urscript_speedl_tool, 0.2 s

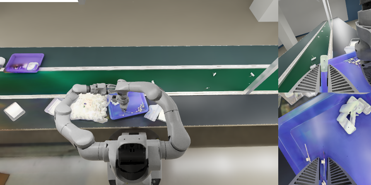R -106 1305 632, 0 100 -1, 25 1 97, 17. L -154 1166 768, 92 32 23, 13 30 -94, 17. Camera 1326, 1 85 53, 100 -1 0

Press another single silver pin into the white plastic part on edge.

speedl(in_tool([-0.033, 0.000, -0.007, 0.00, 0.00, 0.00]), a=5) # right
rq_move(214) # right
speedl(in_tool([0.000, 0.000, 0.000, 0.00, 0.00, 0.00]), a=5) # left
rq_move(255) # left
